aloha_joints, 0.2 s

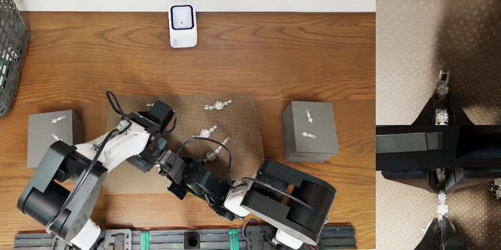R joints 59 104 20 51 2 2, 196 67 22, 46 70 -55, 84 -55 0, 3. L joints -32 99 51 -42 0 -87, 228 109 15, 0 0 -100, 83 -56 0, 11. Camera -8 32 903, 36 -4 -93, -3 -100 3
[-0.558, 1.724, 0.890, -0.740, 0.008, -1.518, 0.12, 1.026, 1.811, 0.345, 0.893, 0.030, 0.027, 0.03]

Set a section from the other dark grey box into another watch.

[-0.558, 1.724, 0.889, -0.741, 0.008, -1.518, 0.45, 1.029, 1.826, 0.338, 0.876, 0.034, 0.027, 0.02]
